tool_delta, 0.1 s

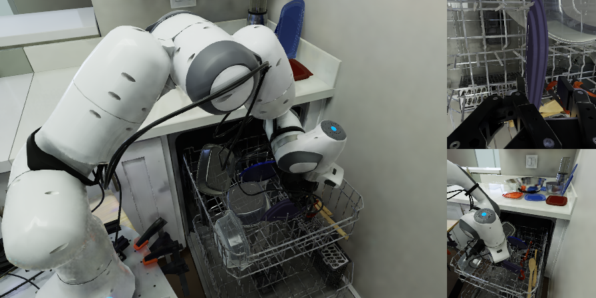R 229 749 640, -10 97 20, -34 -23 91, 42. Camera 547, -1 64 77, 100 1 0

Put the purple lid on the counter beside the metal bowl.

R494500520500497497501
